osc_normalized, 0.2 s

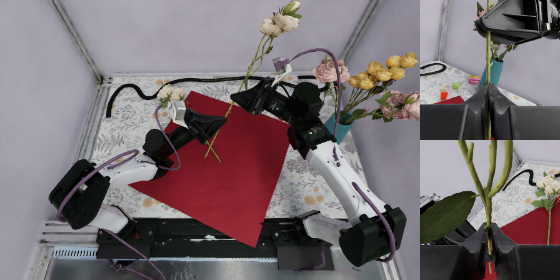R 315 -68 388, 59 81 3, 68 -48 -56, 3. L 278 -26 323, 42 -82 39, -90 -32 29, 2. Camera -152 -15 950, 49 3 -87, 2 -100 -3

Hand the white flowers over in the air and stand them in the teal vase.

[0.000, 0.002, -0.006, 0.000, 0.000, 0.000, 1.00, -0.005, 0.001, 0.010, 0.001, -0.007, -0.011, 1.00]
